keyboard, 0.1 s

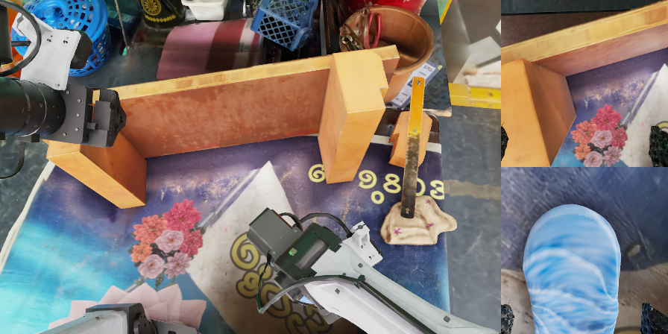R 67 699 95, 22 97 10, 52 -3 -86, 83. L -262 422 274, 7 88 47, 98 2 -19, 94. Camera 738, -9 91 41, 100 10 0

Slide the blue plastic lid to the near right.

R> f3 x1
